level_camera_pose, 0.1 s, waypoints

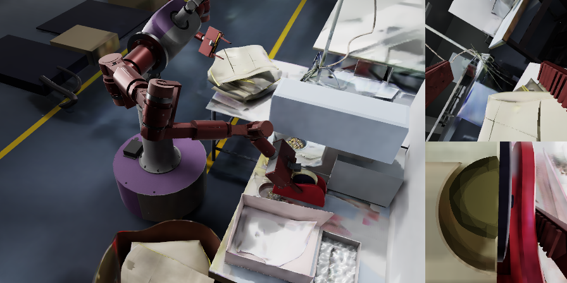R 324 980 817, 68 72 -16, -30 7 -95, 66. L 74 987 1824, 73 10 -67, -42 84 -34, 91. Base. Camera 1058, 0 69 73, 100 0 0
R581745454568572484470507405066 L518747706573510433458584466091 B500500500

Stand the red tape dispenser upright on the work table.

R571735453566572479466504406025 L532747692568505427452578461092
